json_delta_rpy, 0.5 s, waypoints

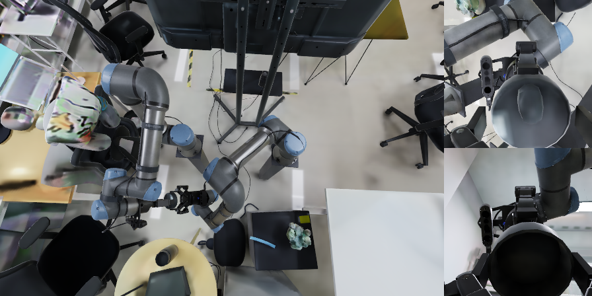R -349 301 1056, -18 59 78, 98 14 12, 80. L -353 311 1066, 18 -60 -78, -3 79 -61, 88. Camera -348 -3 2055, 28 8 -96, 10 -99 -5

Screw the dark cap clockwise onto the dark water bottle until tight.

{"right": {"position": {"x": 0.1, "y": 0.0, "z": -0.1}, "grip": 0.62}, "left": {"position": {"x": 3.1, "y": -9.2, "z": -12.1}, "rotation": {"roll": -0.1, "pitch": 0.0, "yaw": 0.0}}}
